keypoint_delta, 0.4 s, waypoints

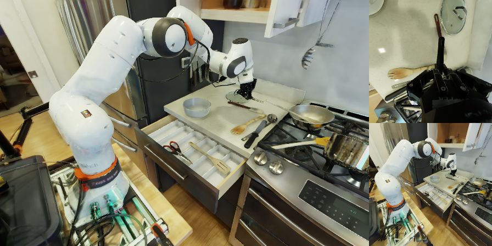R 351 482 934, 32 92 24, 76 -40 52, 21. Camera 627, -2 58 82, 100 3 0

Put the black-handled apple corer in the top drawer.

R355562382486501489455524470
